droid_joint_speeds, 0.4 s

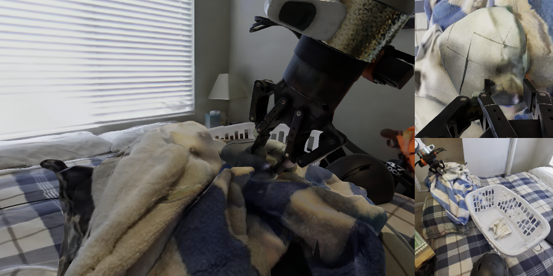R joints -16 -19 30 -151 -25 153 -23, 485 69 360, 40 -24 -88, -75 47 -47, 40. Camera 454 444 484, 30 -92 -25, -95 -31 1

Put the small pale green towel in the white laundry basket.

[0.18, -0.20, -0.17, 0.06, 0.24, -0.24, -0.26, 0.99]
